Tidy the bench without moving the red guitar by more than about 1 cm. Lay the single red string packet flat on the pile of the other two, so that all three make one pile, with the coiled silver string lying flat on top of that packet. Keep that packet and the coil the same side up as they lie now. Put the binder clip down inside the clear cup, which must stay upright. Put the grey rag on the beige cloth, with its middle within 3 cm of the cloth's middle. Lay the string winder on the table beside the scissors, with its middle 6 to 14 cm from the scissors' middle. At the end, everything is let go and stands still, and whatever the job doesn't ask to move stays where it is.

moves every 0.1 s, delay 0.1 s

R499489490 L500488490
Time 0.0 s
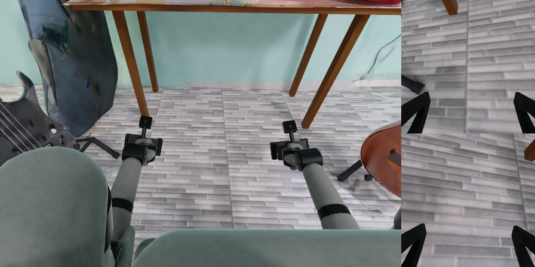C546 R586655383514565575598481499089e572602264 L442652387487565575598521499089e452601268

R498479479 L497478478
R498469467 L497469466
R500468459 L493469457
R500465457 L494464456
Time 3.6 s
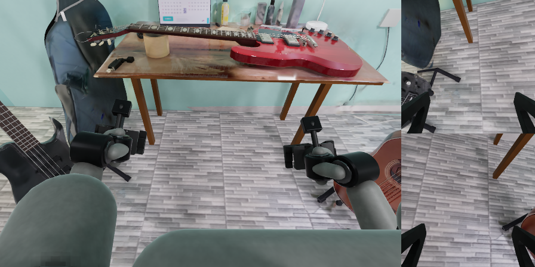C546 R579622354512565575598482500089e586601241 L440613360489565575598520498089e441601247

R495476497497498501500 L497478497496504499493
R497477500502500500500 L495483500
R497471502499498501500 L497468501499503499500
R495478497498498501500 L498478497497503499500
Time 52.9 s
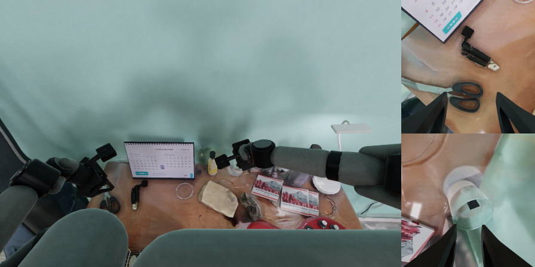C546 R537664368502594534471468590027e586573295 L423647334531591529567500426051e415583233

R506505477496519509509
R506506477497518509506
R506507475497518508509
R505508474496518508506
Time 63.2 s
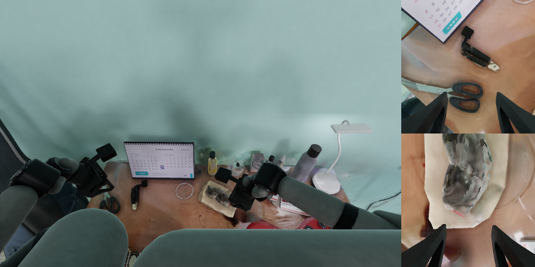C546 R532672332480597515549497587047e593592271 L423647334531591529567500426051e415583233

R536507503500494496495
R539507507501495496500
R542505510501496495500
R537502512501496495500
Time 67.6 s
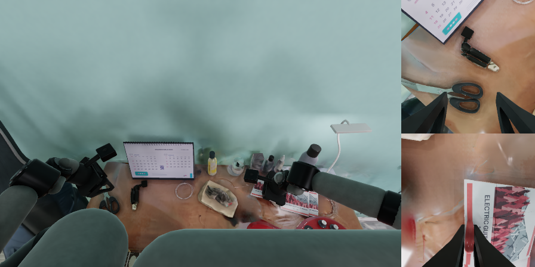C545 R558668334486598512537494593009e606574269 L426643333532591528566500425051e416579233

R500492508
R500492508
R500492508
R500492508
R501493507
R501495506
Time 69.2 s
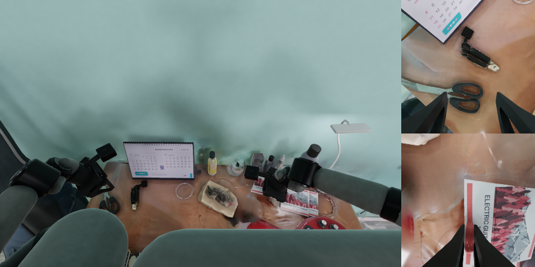C545 R558666335486598514537492593009e607572269 L426643333532591528566500425051e416579233

R515499477
R525503470
R527507466
R520504478
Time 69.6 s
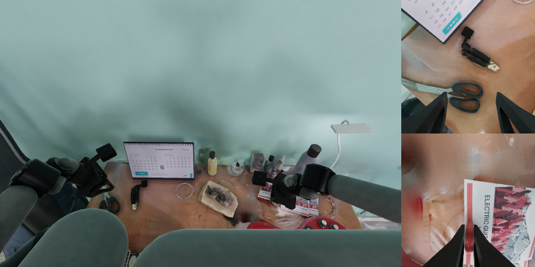C545 R565665328486598514537492593009e611568264 L426643333532591528566500425051e416579233

R521503486
R523503489
R530504494
R529504499
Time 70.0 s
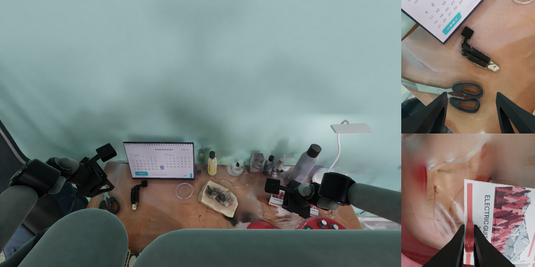C545 R574666323486598515537492593009e615563260 L426643333532591528566500425051e416579233

R517502502
R512505501
R510507502
R509506503
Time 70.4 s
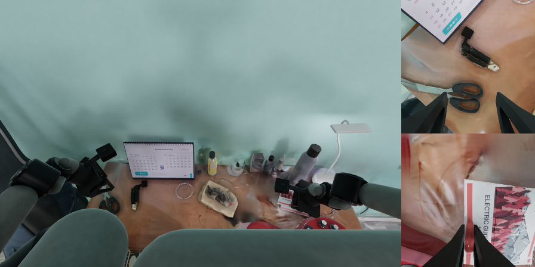C545 R581667324487598515537491592009e617561259 L426643333532591528566500425051e416579233

R502508500
R497511499
R499512498
R498507498
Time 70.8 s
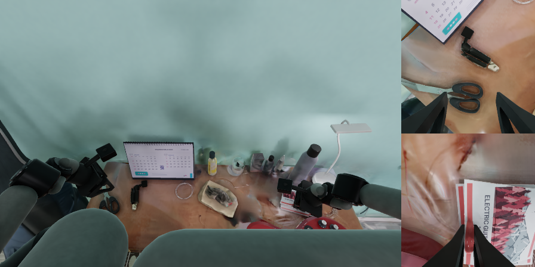C545 R584670325487598515538491592009e616562260 L426643333532591528566500425051e416579233

R498506499
R498508499
R498510498
R496510497
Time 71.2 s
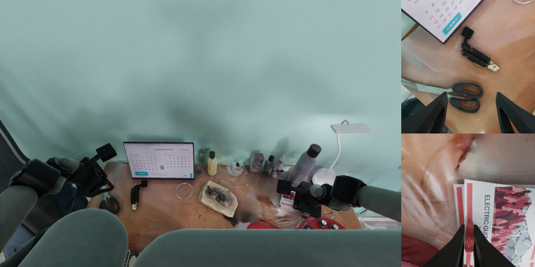C545 R584672325487598515538491592009e615564260 L426643333532591528566500425051e416579233

R497507498
R497503498500500501518
R498502499500500500518
R498502498500500500515
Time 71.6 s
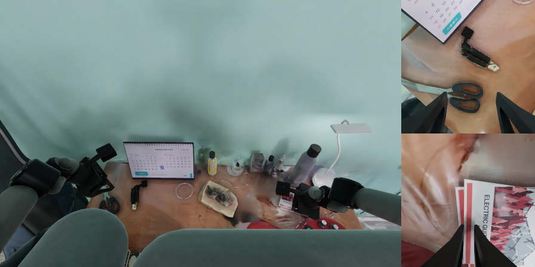C545 R583674325487598515538491592017e615566260 L426643333532591528566500425051e416579233

R497502498
R498501498
R498501498
hold
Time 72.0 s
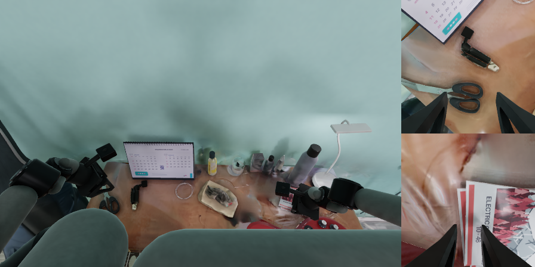C545 R583674325486598514538492592025e615566260 L426643333532591528566500425051e416579233

hold
hold
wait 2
R500487500
R499475500
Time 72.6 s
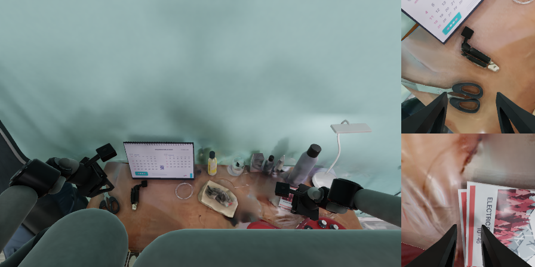C545 R583674325486598514538492592025e615566259 L426643333532591528566500425051e416579233

R493473498
R490477500500502500500
R477482495500503502500
R470484493500503503500
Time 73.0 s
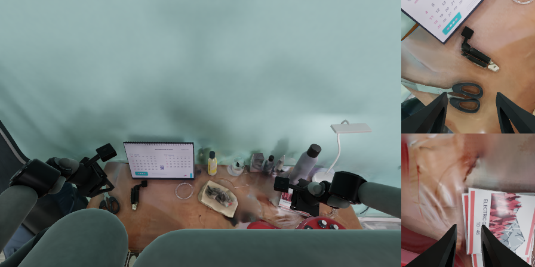C545 R578666325486598515539491592025e616561259 L426643333532591528566500425051e416579233

R471486493500503502500
R472487496500503502500
R466487497500503503500
R461487497500503504500
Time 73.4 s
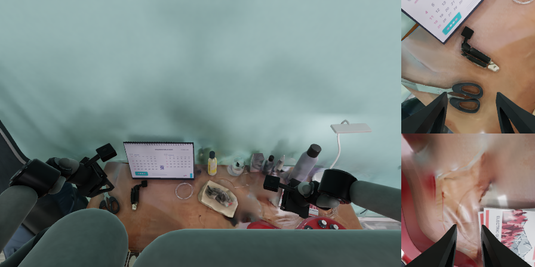C545 R568661322485597516543492590025e616563260 L426643333532591528566500425051e416579233

R473491498500502503500
R473494500500502502500
R469495501500503502500
R458495500500503504500
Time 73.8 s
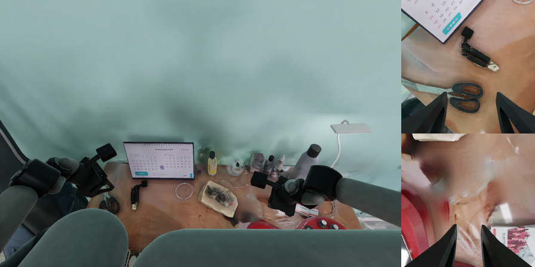C545 R557658323483597518547492588025e613568261 L426643333532591528566500425051e416579233

R470495500500502503500
R471498499499502503500
R468499502499503503500
R458499504500503504500
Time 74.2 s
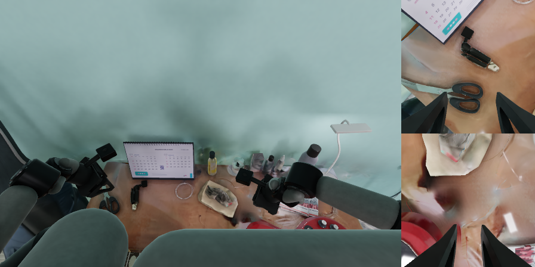C545 R544656324481596520550492586025e607576263 L426643333532591528566500425051e416579233

R472500500499502502500
R473500500499502502500e484512508
R470500503500503502500e479514509
R460499503500503503500
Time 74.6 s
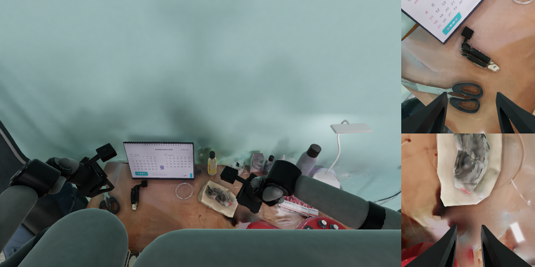C545 R532657325479596521554494584025e599584266 L426643333532591528566500425051e416579233

R471497504500502503500
R472499502499502503505
R470502502499503502505
R460500504500503503500
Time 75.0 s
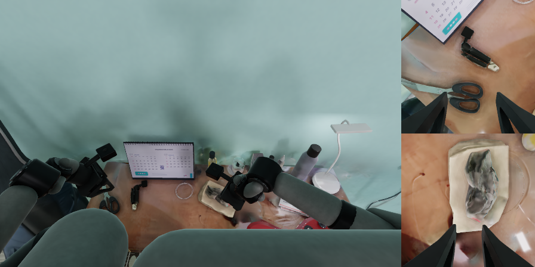C545 R520656328477595522557495582028e590590268 L426643333532591528566500425051e416579233

R472499503
R474502504500502502500
R472506506500503502500
R462507507500503503500
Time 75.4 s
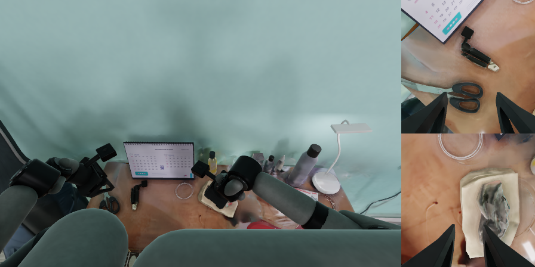C545 R509658330475594523560496580029e580596270 L426643333532591528566500425051e416579233

R474502506500502502500
R474505506500502502500
R472510509501503502500
R465513511501503503500
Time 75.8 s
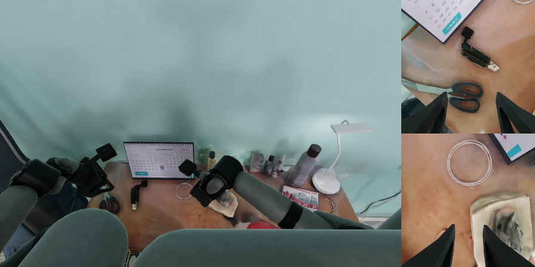C545 R498661333474593525563497578029e569599272 L426643333532591528566500425051e416579233

R475506507500502503500
R477506509500502503500
R475511511501503502500
R475512510500503502500e471501501
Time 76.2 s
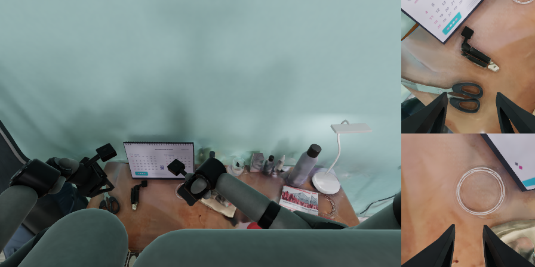C545 R488665336472592526566499575029e559600273 L426643333532591528566500425051e416579233

R477508508500502503500e474501499
R480508507500502503500
R483508505
R490504502
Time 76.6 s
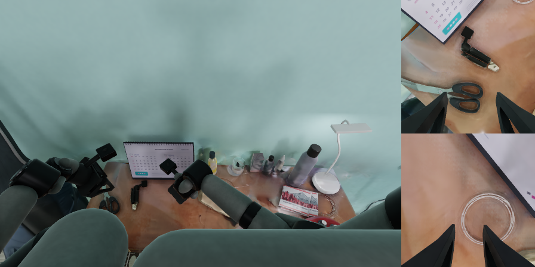C545 R480670340471592528568499573029e549600274 L426643333532591528566500425051e416579233

R495504503500501501500
R497507503
R497508501
R498505500
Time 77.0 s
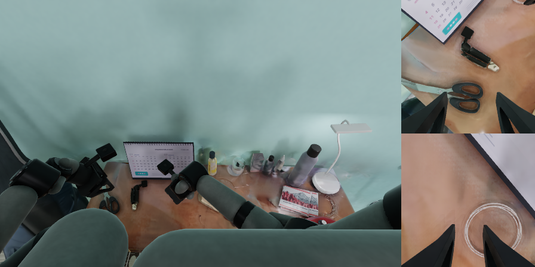C545 R478672341471591528569499573029e546600275 L426643333532591528566500425051e416579233

R499504501
R500506501
R500507499
R499507499e496501496
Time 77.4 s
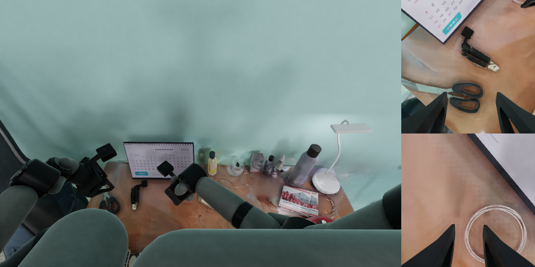C545 R477675341471591529569499573029e545599275 L426643333532591528566500425051e416579233

R499504499e496501496
R498501498
R498499499
hold
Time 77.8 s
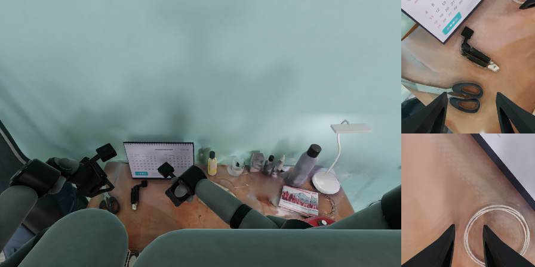C545 R477676341471591529569498573029e544600274 L426643333532591528566500425051e416579233

hold
hold
hold
hold
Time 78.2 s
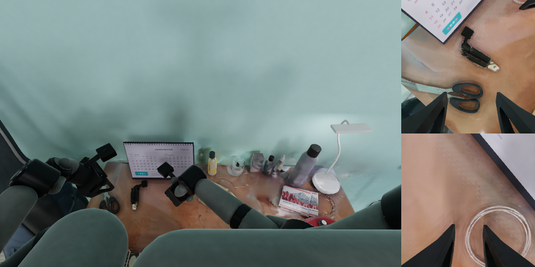C545 R477676341471591529569499573029e544600274 L426643333532591528566500425051e416579233

R502501499
R503502498
R504502497500500501495
R505503496499500500495
R504503496499500500490
R502501497500500500490
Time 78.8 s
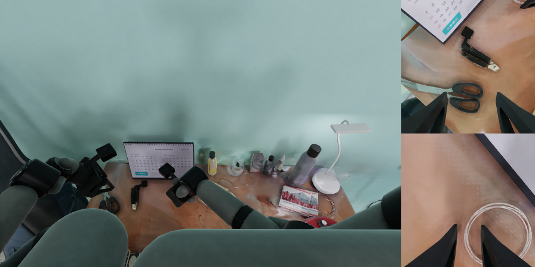C545 R478677340470591528569500573023e545600274 L426643333532591528566500425051e416579233

R502501498500500500490
R502501498500500500492
R502501498500500500494
R502501498499500500495
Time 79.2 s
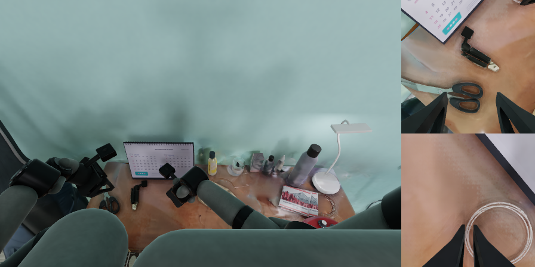C545 R478677340470591528569500573007e545600273 L426643333532591528566500425051e416579233

R501501498499500499495
R501501498
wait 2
R500494500500500500505
R500489500
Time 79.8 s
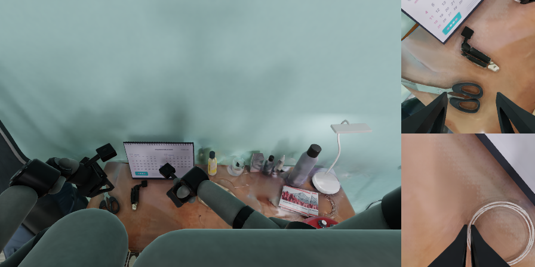C545 R478677340470591528569500573004e546600273 L426643333532591528566500425051e416579233

R501483500
R500479500
R500474500
R501471501
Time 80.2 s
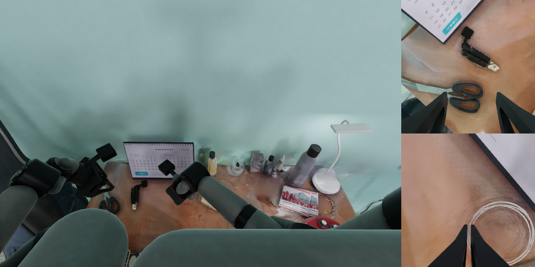C545 R478670340470591527569501572004e547601273 L426643333532591528566500425051e416579233

R500481501
R501493501
R502499500
hold
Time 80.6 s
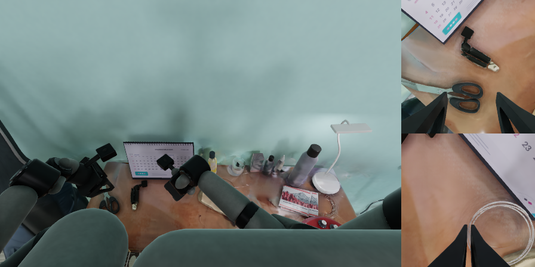C545 R478664340469591528569501572004e548601273 L426643333532591528566500425051e416579233

hold
hold
R513493495
R525486490
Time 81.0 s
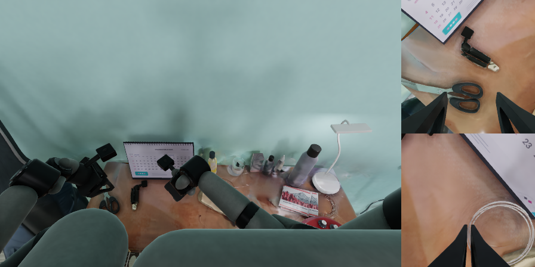C545 R479664339470591528569501573004e549601272 L426643333532591528566500425051e416579233

R534484489
R534488486
R534489486
R534489488
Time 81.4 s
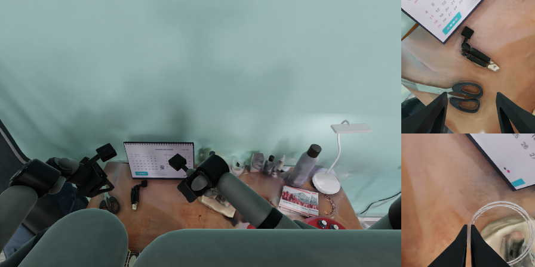C545 R490657335470591528568500573004e560603267 L426643333532591528566500425051e416579233

R537490490
R537491490
R522496492
R523498494
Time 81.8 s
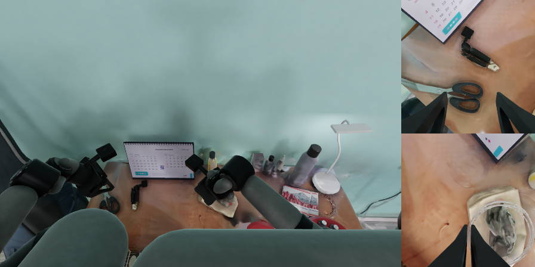C545 R504653332470591529569499573004e572602262 L426643333532591528566500425051e416579233

R529497494
R539496495
R524499496
R522500496500500501500
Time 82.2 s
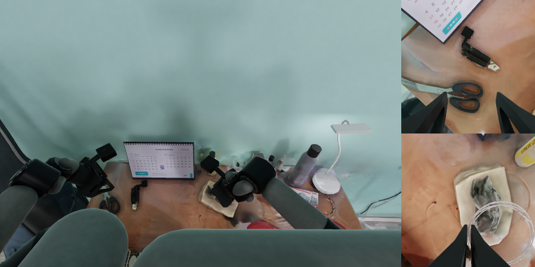C545 R515652329472592528569499572004e582600259 L426643333532591528566500425051e416579233

R528498497e531485493
R540500497e538479492
R526500499
R525497502
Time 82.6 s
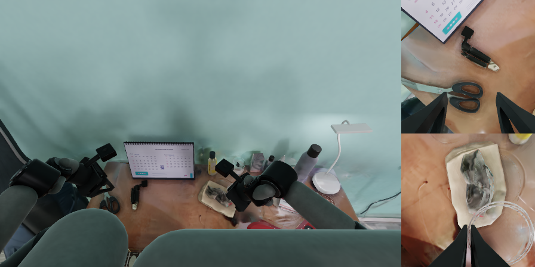C545 R526653327471592527569501572004e592595256 L426643333532591528566500425051e416579233

R528497498
R540499498
R524502495
R520502495e521480497
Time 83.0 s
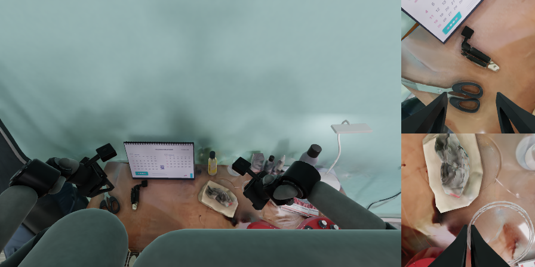C546 R535656330471591529568499573004e599593257 L423647334531591529567500426051e415583233

R526500497e525474496
R542501500
R528499502
R520504496
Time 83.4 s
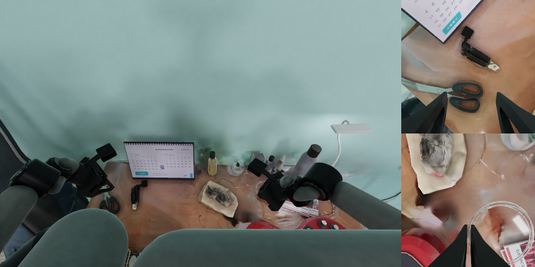C545 R550653327472591530570498572004e609581251 L426643333532591528566500425051e416579233

R524508497
R538508502501500500500e519470499
R524506499e513476503
R524508501
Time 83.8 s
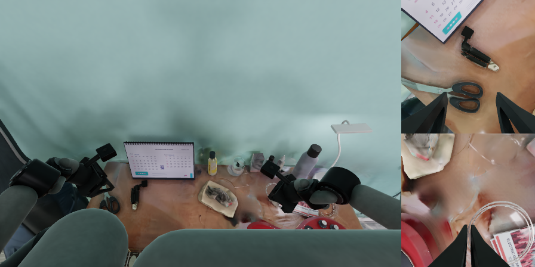C545 R559655326469591529569500572004e614574249 L426643333532591528566500425051e416579233

R527510506
R534514506
R536515506
R529515504
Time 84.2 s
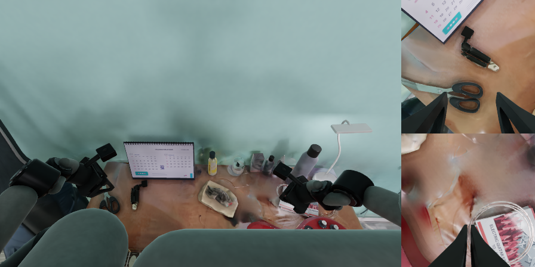C545 R570660328469590530570500572004e617569250 L426643333532591528566500425051e416579233

R523511503
R518509504
R516508504
R515508504
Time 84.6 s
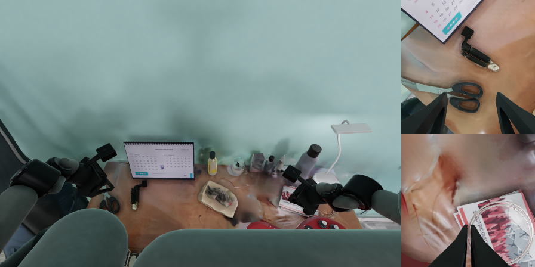C545 R579665329470591529569500572004e617569249 L426643333532591528566500425051e416579233

R506507503
R502507503
R501507502
R500504501
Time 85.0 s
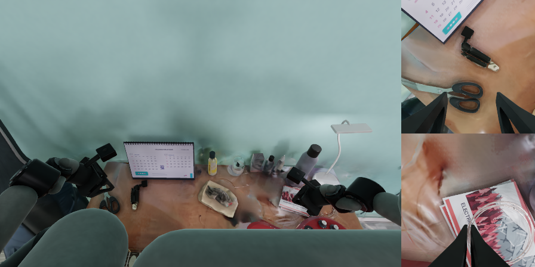C545 R583668330470591529570500572004e616570249 L426643333532591528566500425051e416579233

R498504501
R497505501
R497507500
R497506500
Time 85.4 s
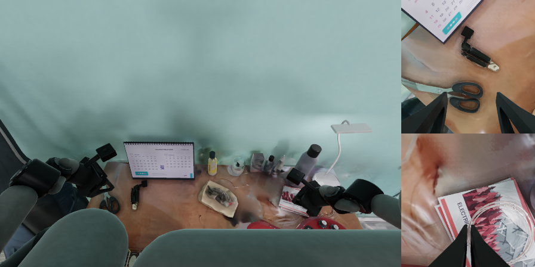C545 R584670330471591530570499572004e615572249 L426643333532591528566500425051e416579233

R497503501500499501517
R498501501500499501517
R498500501500499501512
R498499501
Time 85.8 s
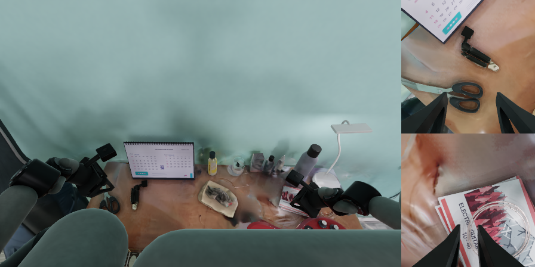C545 R583672329470591529570500572018e615573249 L426643333532591528566500425051e416579233

R498499501
R498499501
R498499501
hold
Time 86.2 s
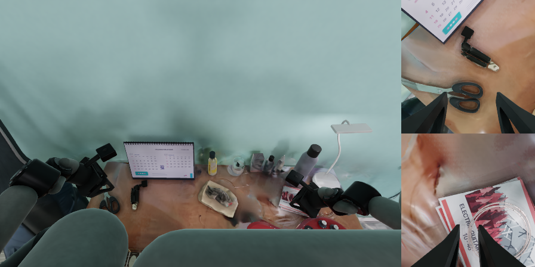C545 R583672329469591529569500572019e615573249 L426643333532591528566500425051e416579233

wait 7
R500487499
R500476499
R499468495498501497500
R501467491496503493500
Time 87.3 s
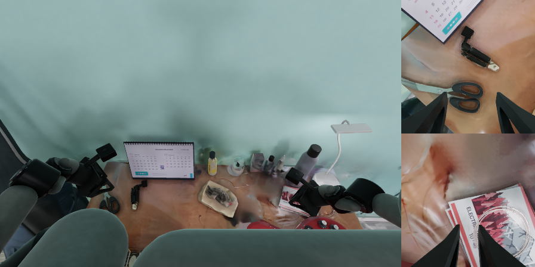C545 R581667329468591528569502572019e617570249 L426643333532591528566500425051e416579233

R495465484493504492500
R494462482491505490500
R495464485492505490500
R494468488494504492500
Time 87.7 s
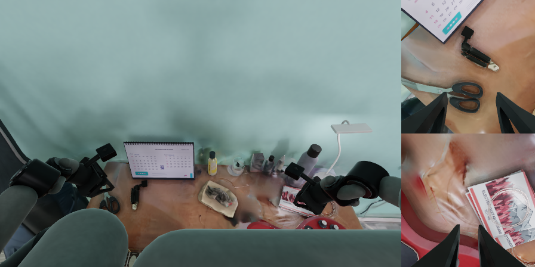C545 R578654322480596519573502568019e620561252 L426643333532591528566500425051e416579233

R498482493497502495500
R501492499e501491504
R504497501e501493503
R504497501
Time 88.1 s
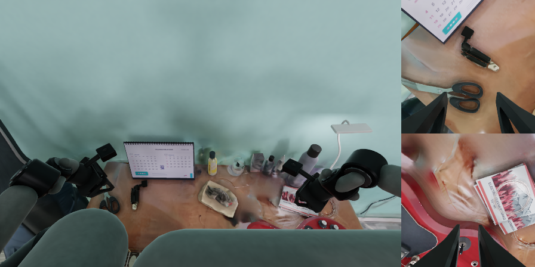C545 R576648319485598515575502566019e620558254 L426643333532591528566500425051e416579233

R503498501
R502499500
hold
hold
